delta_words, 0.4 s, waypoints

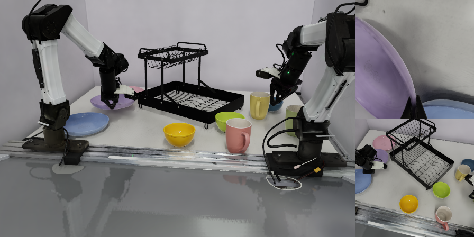R 346 356 1023, -23 93 29, -71 4 -71, 37. L -275 439 1200, -6 91 41, 10 41 -91, 4. Camera 498, 0 38 92, 100 0 0

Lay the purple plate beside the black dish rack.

R away 1 cw 1 close 1 L up 9 away 5 tipaway 2 ccw 1 close 4
